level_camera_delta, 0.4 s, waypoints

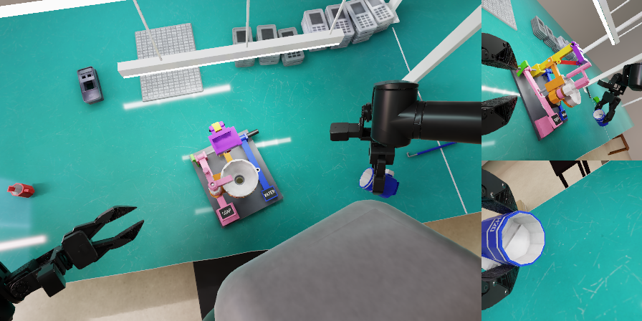R 398 794 150, 22 82 -53, 31 46 84, 64. L -267 710 53, 79 28 54, 37 48 -79, 35. Camera 861, 0 96 27, 100 0 0

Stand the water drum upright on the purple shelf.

R461479520535520538459 L500500500500500500501
